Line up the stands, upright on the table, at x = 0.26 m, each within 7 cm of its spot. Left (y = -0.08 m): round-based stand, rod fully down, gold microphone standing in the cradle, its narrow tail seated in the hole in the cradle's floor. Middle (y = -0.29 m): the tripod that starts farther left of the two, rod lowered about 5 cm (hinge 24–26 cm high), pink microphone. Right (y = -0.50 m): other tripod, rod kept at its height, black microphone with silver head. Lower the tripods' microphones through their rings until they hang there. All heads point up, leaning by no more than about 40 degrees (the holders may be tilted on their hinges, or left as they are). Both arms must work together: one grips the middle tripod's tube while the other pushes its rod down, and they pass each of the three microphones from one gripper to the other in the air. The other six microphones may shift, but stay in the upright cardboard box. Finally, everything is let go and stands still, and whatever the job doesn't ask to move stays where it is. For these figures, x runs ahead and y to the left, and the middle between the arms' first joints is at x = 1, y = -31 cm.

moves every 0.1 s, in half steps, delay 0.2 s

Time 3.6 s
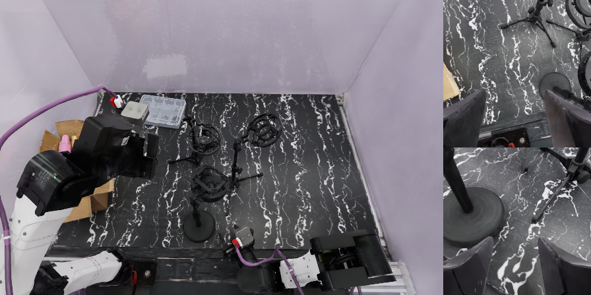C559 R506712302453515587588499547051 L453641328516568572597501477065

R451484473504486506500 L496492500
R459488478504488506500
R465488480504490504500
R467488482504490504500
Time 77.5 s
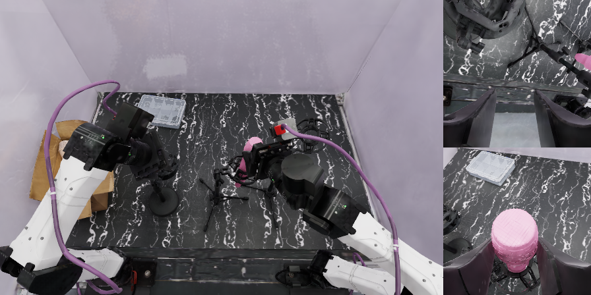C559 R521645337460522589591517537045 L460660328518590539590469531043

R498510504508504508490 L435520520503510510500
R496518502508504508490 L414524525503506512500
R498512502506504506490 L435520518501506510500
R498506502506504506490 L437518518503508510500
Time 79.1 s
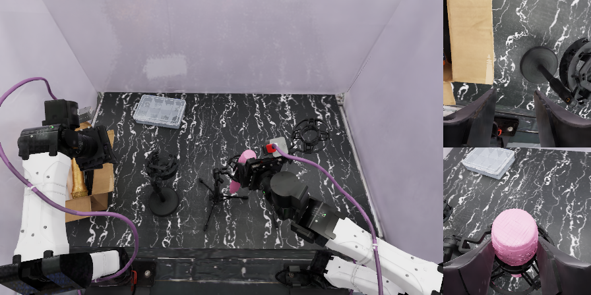C559 R519659337461520590591519536045 L417667339500589546595485529043

R500492500504502502516 L430528526501508510500
R500494500502500502515 L412530531501504510500
L430528526500504508500
R504502502 L432528526500506508500
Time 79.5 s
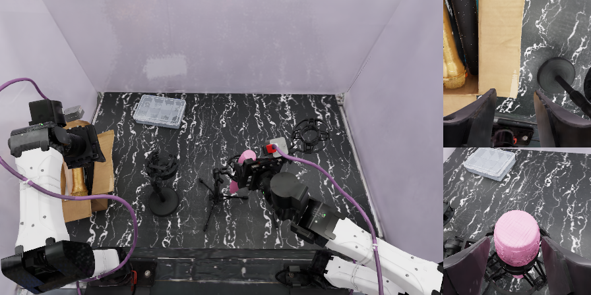C559 R519658337461518590591519536059 L407670342496588547595489528043

R504504502 L430526528502506508500
R502504500 L412528531503504510500
R506484496500500498508 L402530532503504510500
R513464491500500498508 L402528536503506512500
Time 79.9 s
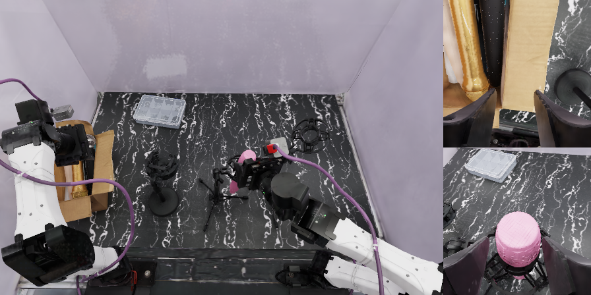C559 R519658337461517590591520536060 L397673345492588547596494528043

R519448487500500498506 L404524537505506512500
R515420491506502500500 L430512532505506510500
R510406497510502503500 L456500526508506508500
R488410507518504505496 L479492519508506504500
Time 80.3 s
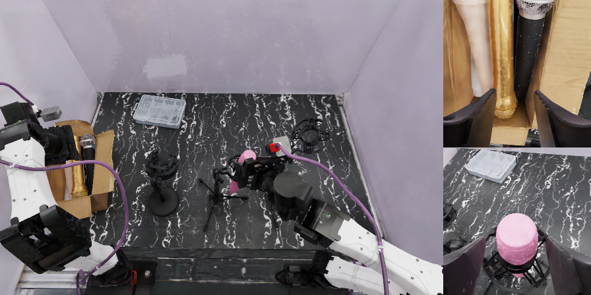C559 R520654336461517590591520536068 L383678348488588546596498529043

R465420514524504505500 L485492513506504502500
R463448514520502501500 L487492511
R445452517524502507500 L487494509
R435448516529502514500 L490496507
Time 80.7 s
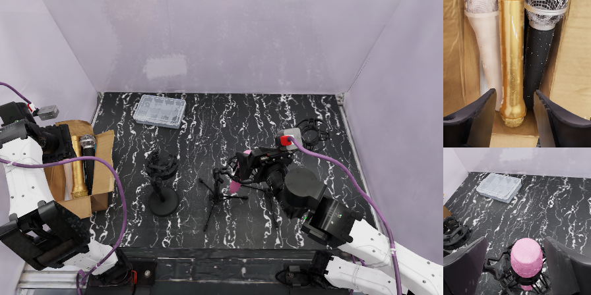C559 R519641336461507592590523537064 L381678349486587548596500527043

R435444510531502518500 L492502506
R429448510533500522500 L496506502
R427462512533500524500
R433474510527500522500
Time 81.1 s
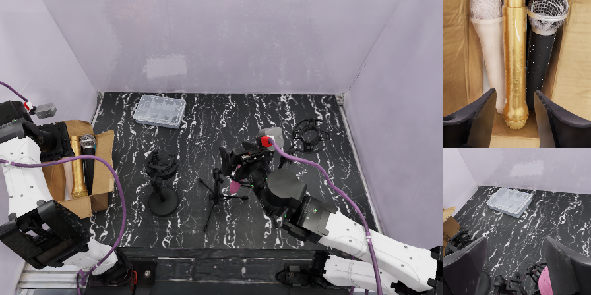C559 R508637338460496592589523540064 L379678350486586550597500526043

R425486508529498522500
R430486504529498524500
R432486504529496524500
R440492501525496519500
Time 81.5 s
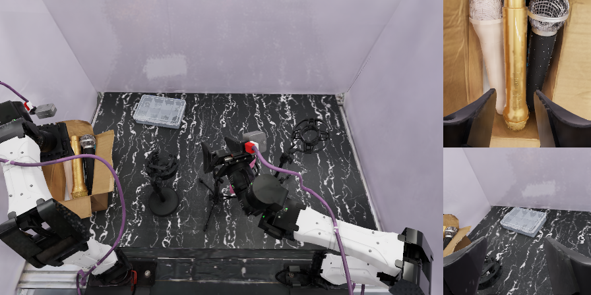C559 R497636339461481590586527543064 L379678350487586550597500526043

R454488497521496517500
R462488494519496513500
R466490492518496509500
R468496494514496505500
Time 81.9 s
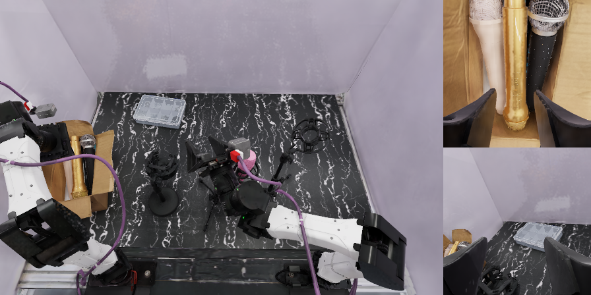C559 R487637340462469587582531547064 L379678350487586550597500526043

R470498494512494503500
R472496494512494501500
R470496492512494501500
R466498492512494499500
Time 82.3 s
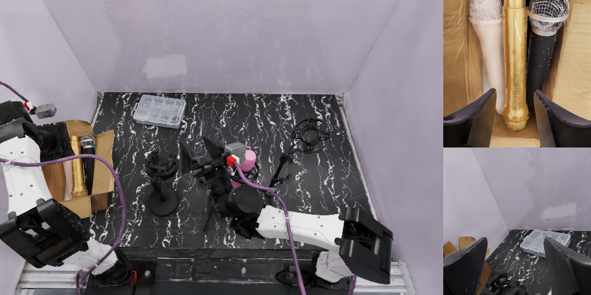C559 R485637340464463586581534549064 L379678350487586550597500526043

R466498492510494499500
R472494492508494496500
R478488493508494496500
R480484493508494496500
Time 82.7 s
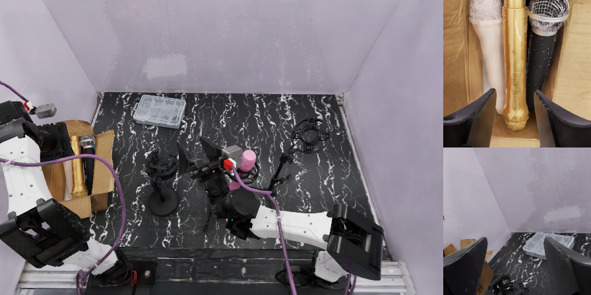C559 R483639340464461585580534550064 L379678350487586550597500526043

R480486493506494496500
R480488495506494494500
R480492495504494494500
R484500497502496494500
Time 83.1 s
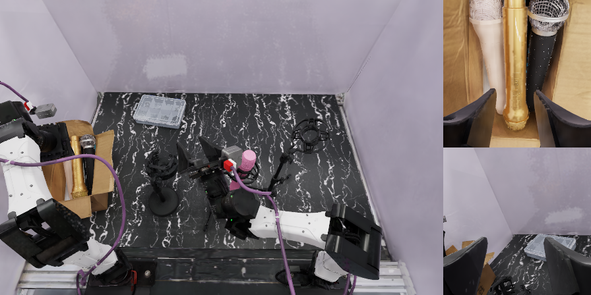C559 R482638340464459584579534551064 L379678350487586550597500526043

R490506499500498494500
R494508500
R498508502
R500504502
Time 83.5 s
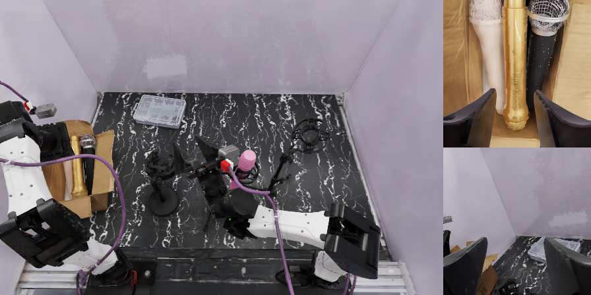C559 R480636339462457582578532553064 L379678350487586550597500526043

hold
hold
hold
hold
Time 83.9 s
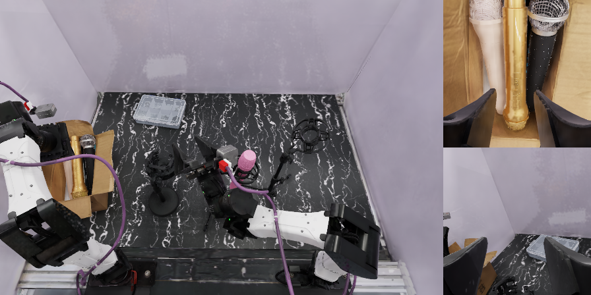C559 R480637339461459582579531553064 L379678350487586550597500526043

hold
L502520496486500495500
L502538492470498492500
L505558490457498487500
L507574488447500485500
L513578483449500485500
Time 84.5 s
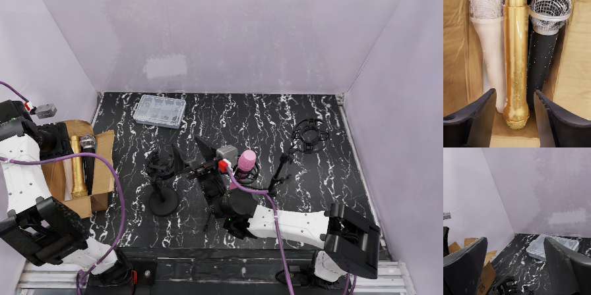C559 R480637339461459582579531553064 L378679350487588546596500527043

L517570481457500487500
L517546481468500492500
L513536489478500497500
L510532495484500497500
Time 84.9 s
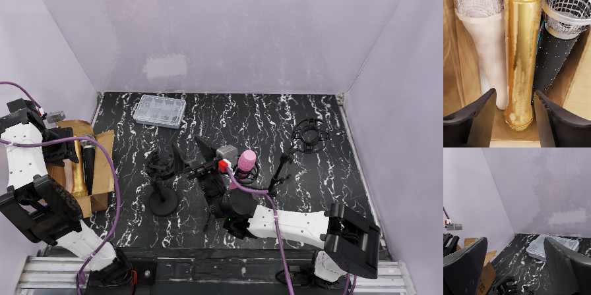C559 R480637339461459582579531553064 L378689350493596527596499527043

L510534501488500497500
L510534501488500497500
L510538501488502497500
L512542501488502497500
